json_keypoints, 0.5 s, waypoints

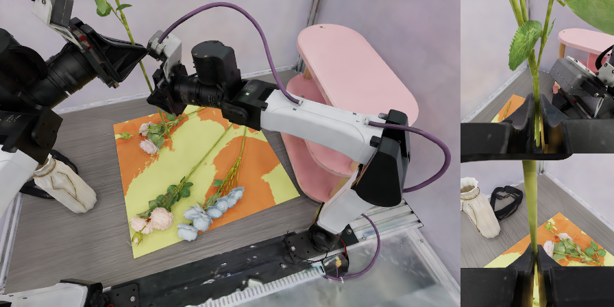R 337 52 343, 58 80 -15, 81 -58 1, 2. L 335 47 466, 49 -85 17, -87 -50 2, 3. Camera -124 -3 736, 55 -15 -82, -28 -96 0
{"right": {"points": [267.7, -44.9, 360.3, 328.1, 57.9, 342.6, 345.6, 45.3, 342.9]}, "left": {"points": [276.3, 149.4, 446.1, 325.2, 41.1, 466.3, 345.2, 52.5, 465.8]}}

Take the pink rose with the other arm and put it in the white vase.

{"right": {"points": [267.7, -45.5, 360.2, 317.4, 64.6, 342.2, 354.8, 38.4, 342.9]}, "left": {"points": [275.9, 149.7, 444.7, 326.5, 42.2, 464.4, 343.8, 52.2, 463.9]}}
